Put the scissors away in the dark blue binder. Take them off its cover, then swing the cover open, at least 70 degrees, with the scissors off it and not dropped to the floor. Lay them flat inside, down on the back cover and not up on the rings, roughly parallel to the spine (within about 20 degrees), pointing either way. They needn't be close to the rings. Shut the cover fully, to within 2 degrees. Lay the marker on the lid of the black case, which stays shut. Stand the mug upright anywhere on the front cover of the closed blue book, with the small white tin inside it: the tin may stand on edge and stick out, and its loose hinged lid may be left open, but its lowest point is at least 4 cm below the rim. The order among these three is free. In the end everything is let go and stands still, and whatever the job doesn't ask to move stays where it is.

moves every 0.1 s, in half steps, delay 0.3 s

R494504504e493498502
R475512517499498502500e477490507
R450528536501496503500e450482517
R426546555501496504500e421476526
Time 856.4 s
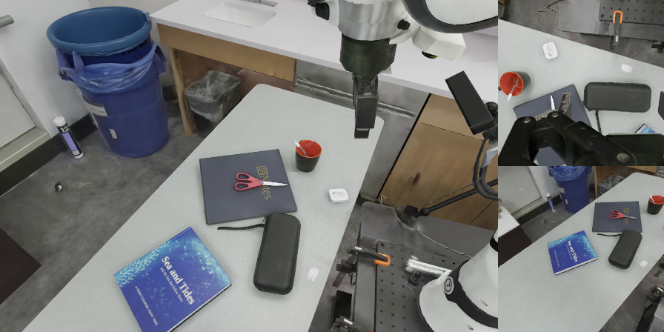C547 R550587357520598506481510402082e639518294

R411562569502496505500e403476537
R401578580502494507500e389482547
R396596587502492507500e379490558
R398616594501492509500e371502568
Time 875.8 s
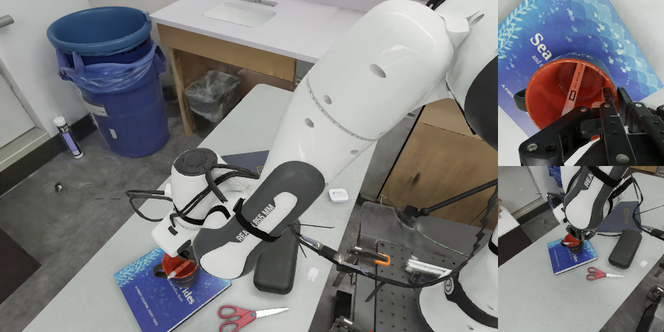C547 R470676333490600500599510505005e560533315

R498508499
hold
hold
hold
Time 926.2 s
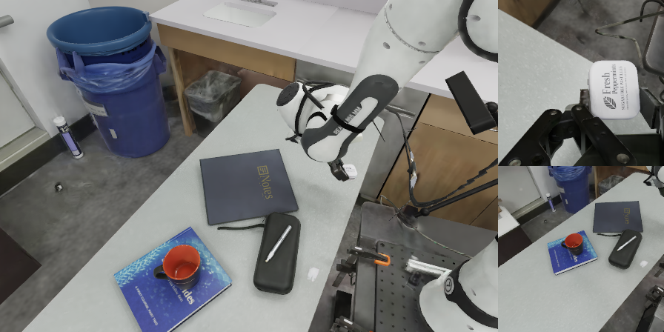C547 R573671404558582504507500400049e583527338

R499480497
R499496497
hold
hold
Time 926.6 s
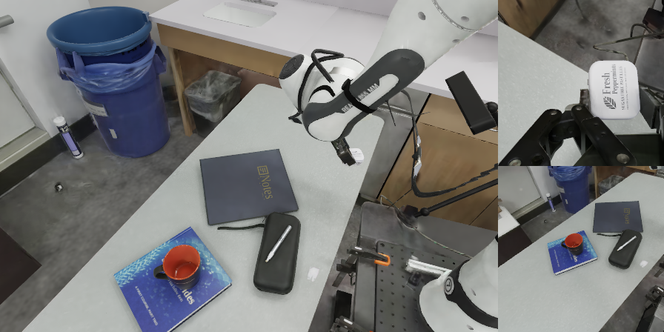C547 R573656404558582504507500400049e590521331

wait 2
R479504495501500504490e497500497
R428516482503498516490e489502494
R359528462504496531490e476504490
R302536435505498542490e465508486
R265532409503500552490e458510480
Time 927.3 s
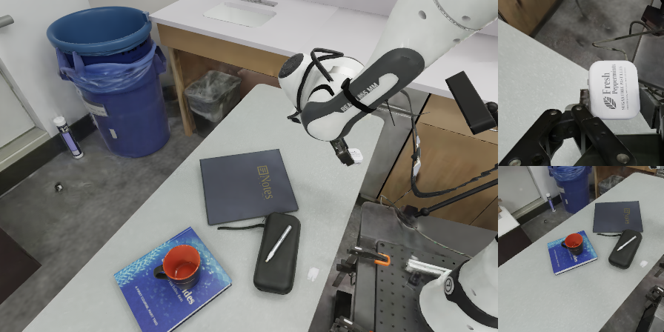C547 R569656403555583504507500400049e589521330

R248520385502500558490e456510474
R248506366498504561490e456510468
R265492352495508558490e457512466
R291482351493510552490e457512464
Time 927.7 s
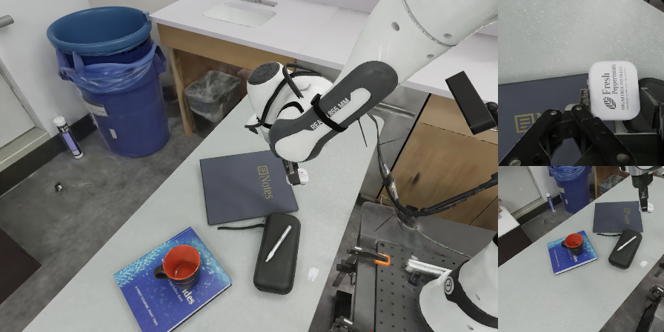C547 R526662387524597508508506401049e582522326

R328474359492510548490e466510463
R370472380493510540490e474508466
R412478411494508530490e481506475
R452486450497506516490e490504486
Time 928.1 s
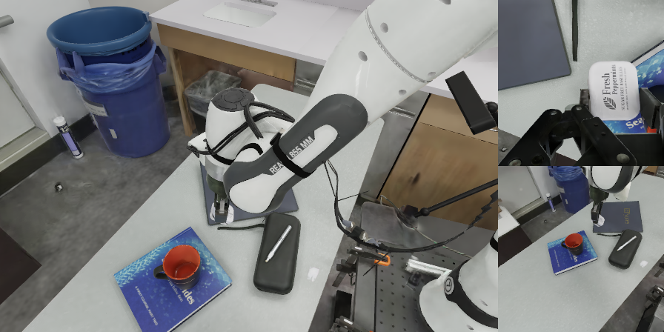C547 R478660356484599504500505400049e574524319

R484494486498502506490e497502497
hold
hold
hold
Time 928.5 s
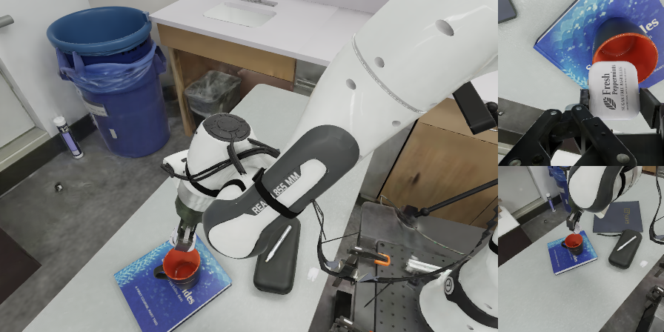C547 R461656339466594502494500400049e570525314

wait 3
R492512480
R484522459
R484540461
R489550482
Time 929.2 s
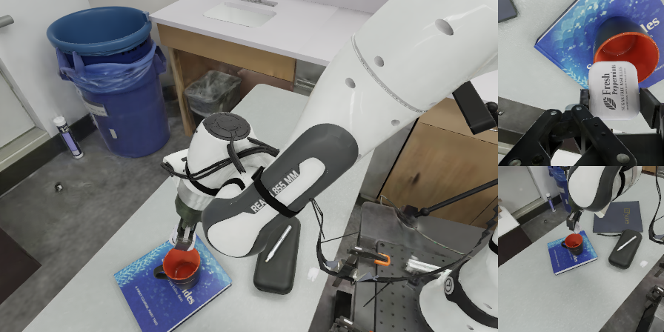C547 R461656339466594502495500400049e570526314

R497552503
R496542501
R496532499
R497526501
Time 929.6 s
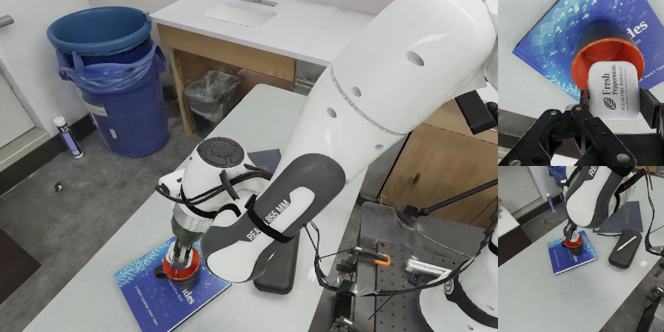C547 R459663332467594501495500400049e565529313

R499522502
R497518501
R498514499
R497514501
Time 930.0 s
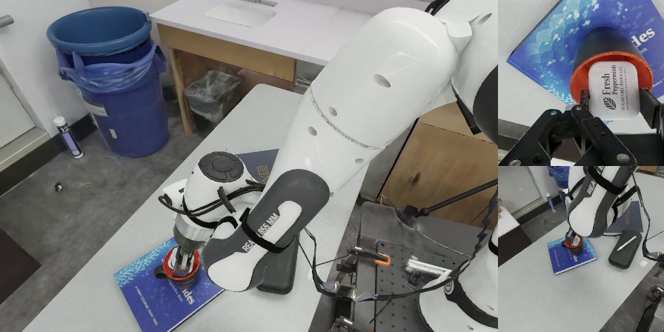C547 R459671333467594502495500400049e560533314

R497516501
R497516501
R498512499
R498504499
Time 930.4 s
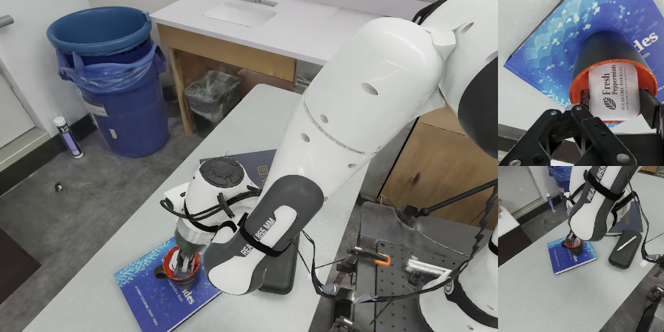C547 R459674333467594502495500400049e558535315

R498500499
hold
hold
hold
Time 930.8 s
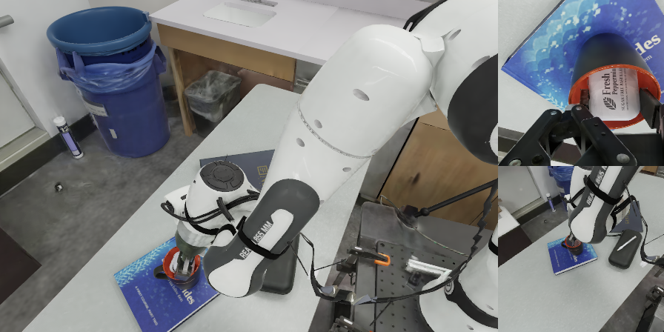C547 R459676332466594502495500400049e557536315

R499500502499502502514
R499500502499502502506
R502502501500500500506
hold
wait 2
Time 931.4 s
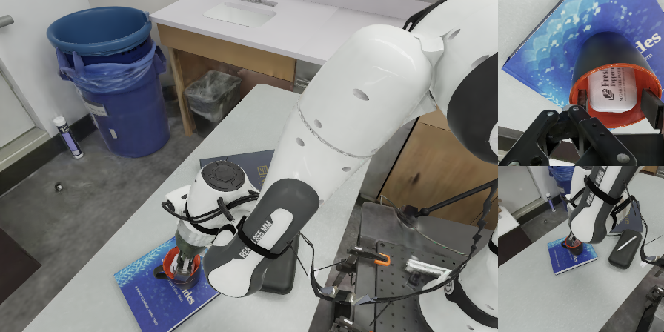C547 R459676333466594502494500400054e557536315

hold
hold
hold
hold
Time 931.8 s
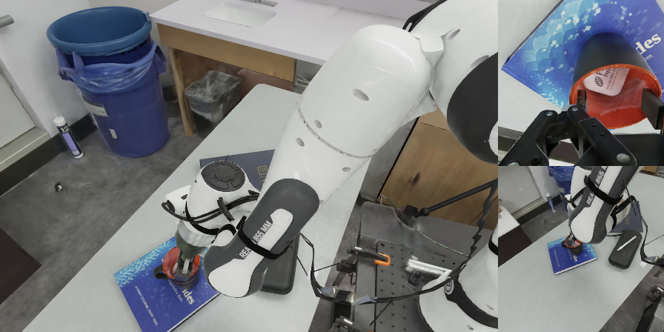C547 R459676333466594502494500400055e557536315

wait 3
R500476500
R500454500
R503424499500500500517
R505414498500500500517
R504426499500500500524
R504444499501500498516
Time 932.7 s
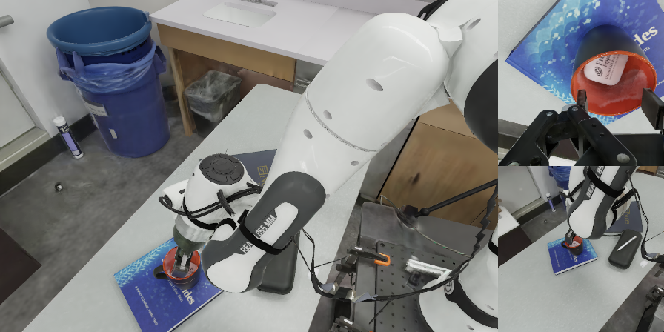C547 R458669333466594502494500400056e560533314

R504476501501500498508
R503494499
hold
hold
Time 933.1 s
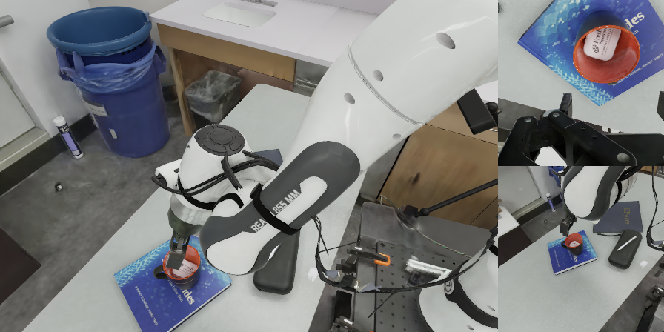C547 R459655333466594502494500400081e569526311

hold
hold
hold
hold
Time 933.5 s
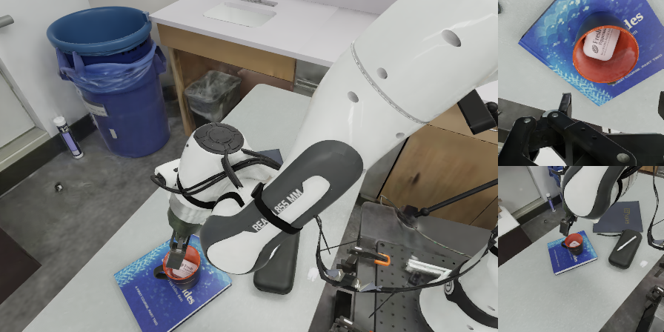C547 R459655333466594502494500400082e569526311

hold
hold
hold
hold
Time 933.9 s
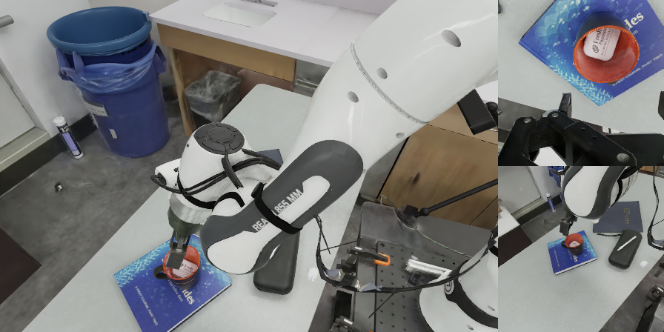C547 R459655333466594502494500400082e569526311

hold
hold
hold
hold
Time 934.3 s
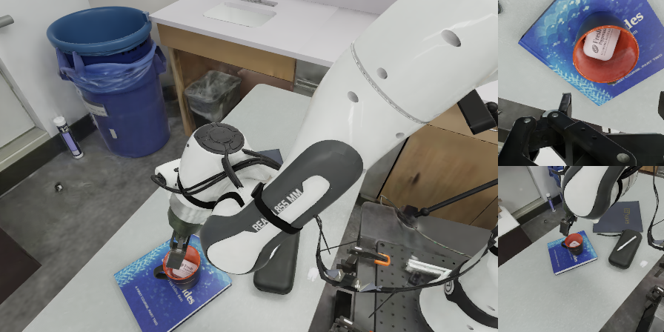C547 R459655333466594502494500400082e569526311

done
